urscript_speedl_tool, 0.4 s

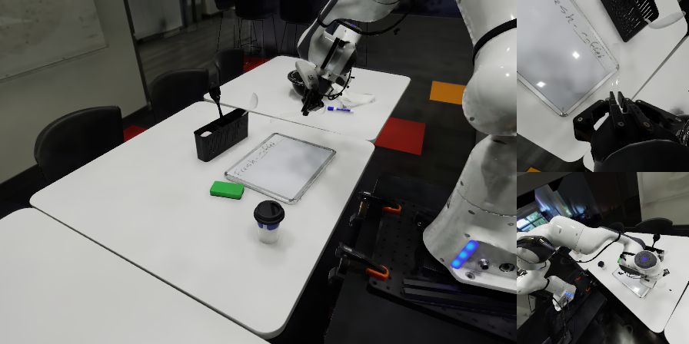R 178 531 1131, -34 93 18, -26 -27 93, 14. Camera 663, 0 59 81, 100 1 0

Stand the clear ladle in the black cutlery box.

speedl(in_tool([0.098, 0.038, -0.025, -0.14, -0.14, -0.69]), a=5)
rq_move(255)
